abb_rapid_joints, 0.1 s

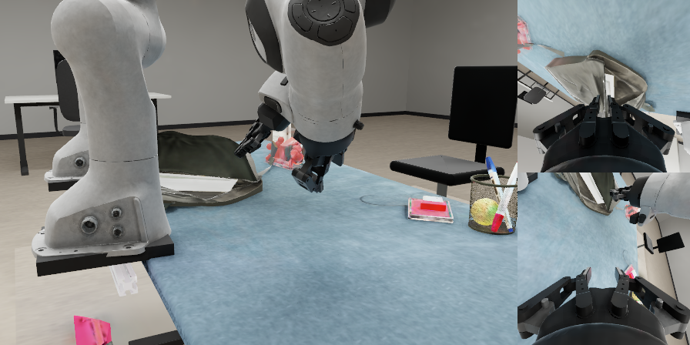R joints -29 -2 -27 -154 50 116 105, 289 -420 138, 41 64 -65, 74 19 65, 49. L joints -14 37 -41 -109 24 87 -88, 283 -57 117, -36 64 -68, -54 -74 -40, 16. Camera -79 -1042 298, 37 90 -22, 93 -38 0
T_ROB_R: MoveAbsJ [-29.1,-2.0,-27.4,-154.5,49.7,116.5,104.7], vmax, fine, tool0;
T_ROB_R: g_MoveTo 48.6;
T_ROB_L: MoveAbsJ [-14.0,37.1,-41.0,-108.7,23.7,86.8,-87.5], vmax, fine, tool0;
T_ROB_L: g_MoveTo 15.8;

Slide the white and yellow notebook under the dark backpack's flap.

T_ROB_R: MoveAbsJ [-35.3,-3.7,-33.4,-154.4,45.0,114.6,104.9], vmax, fine, tool0;
T_ROB_R: g_MoveTo 61.9;
T_ROB_L: MoveAbsJ [-14.8,36.8,-40.2,-109.0,23.2,87.5,-94.6], vmax, fine, tool0;
T_ROB_L: g_MoveTo 31.7;
